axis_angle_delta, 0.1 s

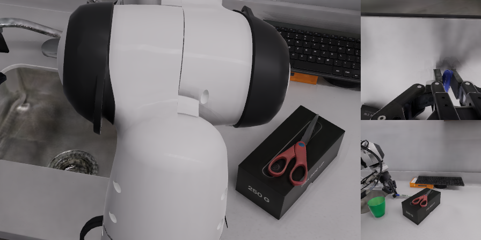R 570 30 20, -1 -40 -92, 100 0 -1, 14. Camera -196 -78 885, 65 11 -75, 17 -99 0

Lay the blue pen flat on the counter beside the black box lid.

position: -0.2 0.0 0.0; rotation: 0.90 0.36 -0.25 0.1; gripper: 0.4
